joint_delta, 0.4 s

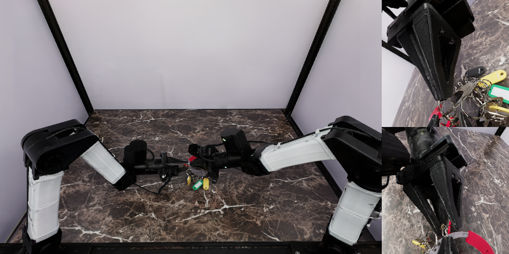R joints 50 102 49 22 -24 -29, 270 -10 97, 24 85 -47, 96 -15 22, 2. L joints -40 117 40 63 38 56, 280 23 78, 18 -97 -18, -69 1 -73, 19. Camera -171 2 656, 76 0 -65, -1 -100 0

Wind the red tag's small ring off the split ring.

R501500499500512504498 L502509512481550512499
